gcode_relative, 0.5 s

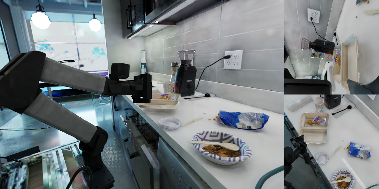R 318 102 139, 98 7 -20, -19 -20 -96, 74. Camera -103 -444 283, 58 78 -23, 80 -60 -4

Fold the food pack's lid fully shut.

G91 G1 X6.8 Y-18.1 Z-40.7 A0.5 B5.7 C-3.9 S73.9
